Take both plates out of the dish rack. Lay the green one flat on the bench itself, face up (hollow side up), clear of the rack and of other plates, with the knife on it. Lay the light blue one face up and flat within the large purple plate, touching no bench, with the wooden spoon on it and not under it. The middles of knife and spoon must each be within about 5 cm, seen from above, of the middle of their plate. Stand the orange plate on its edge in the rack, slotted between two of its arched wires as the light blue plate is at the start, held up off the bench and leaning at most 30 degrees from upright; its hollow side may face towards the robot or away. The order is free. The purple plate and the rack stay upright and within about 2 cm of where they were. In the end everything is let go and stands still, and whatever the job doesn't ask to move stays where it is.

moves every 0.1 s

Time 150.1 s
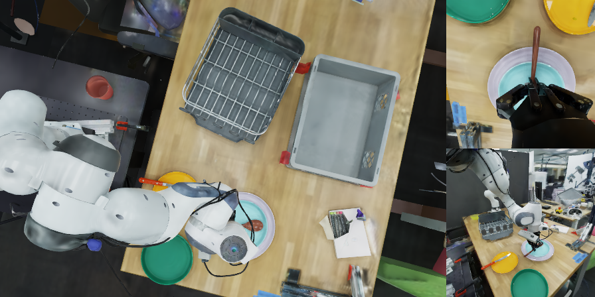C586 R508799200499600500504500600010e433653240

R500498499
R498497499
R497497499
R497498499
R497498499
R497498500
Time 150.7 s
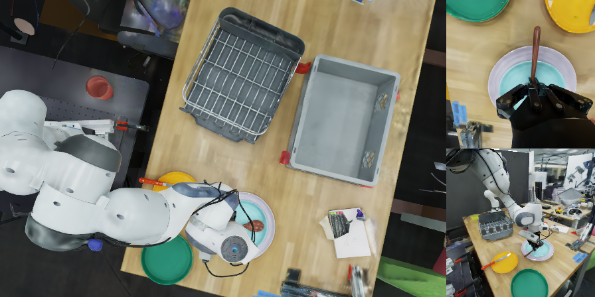C586 R508799200499600500504500600010e433654240

R497498500
R498498501
R498498501
R498498501
R498497501500500500522
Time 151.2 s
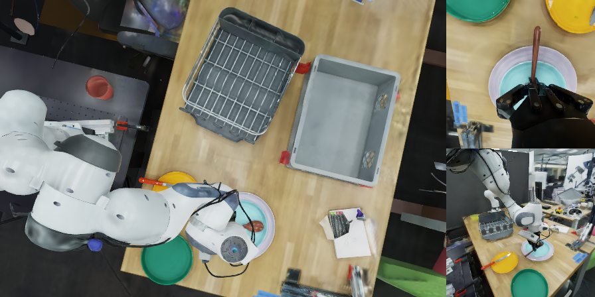C586 R508798200499600499504501600010e433654240

R498497501500500500522
R498497502500500500522
R497498502500500500514
R498499502501500500505
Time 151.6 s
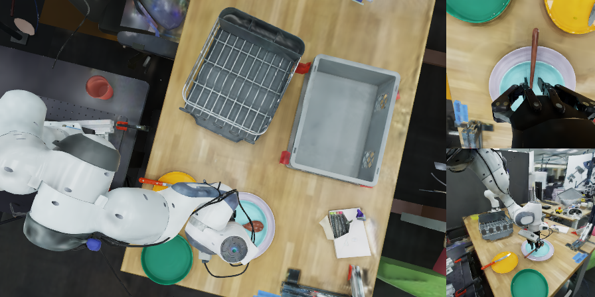C586 R508798200499600499504501600033e433653241

R498500501
hold
hold
hold
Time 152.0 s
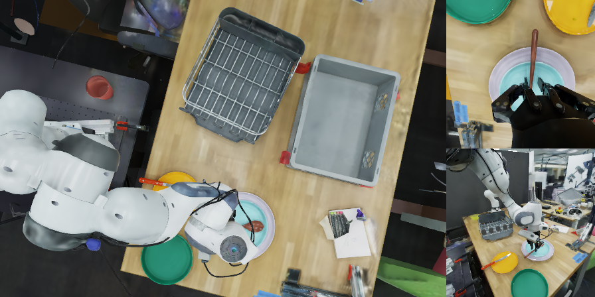C586 R508798200499600499504501600032e432653241

R500487500
R500475500
R487463506501501501511
R474456513501501503511
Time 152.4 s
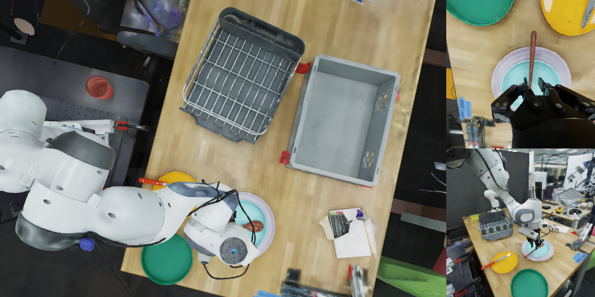C586 R507792200500600500504500600039e430649242

R461463520501502504509
R454472524500502505500
R454482524500502505500
R453488525500502504500
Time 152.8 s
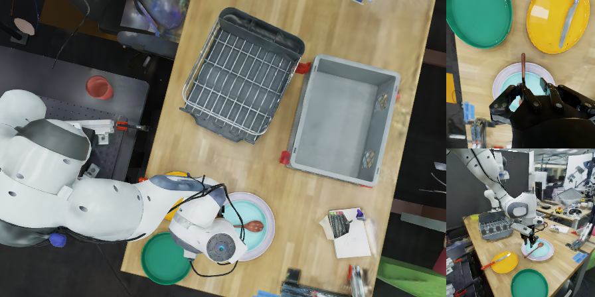C586 R498784205496600501505500600044e423640245

R454491524500502504500
R457492521499502503500
R459493520499502502500
R460494521498502502500
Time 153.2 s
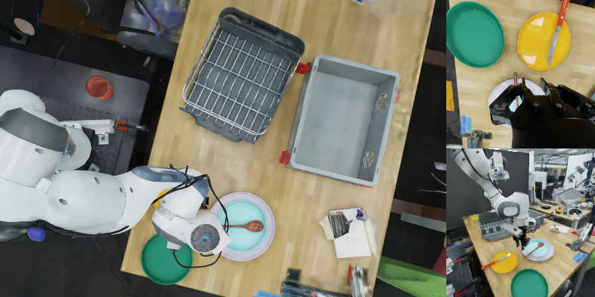C586 R482783213491600502507498600044e416634249

R462494519
R462495520498502501500
R462495520499502501500
R464495518
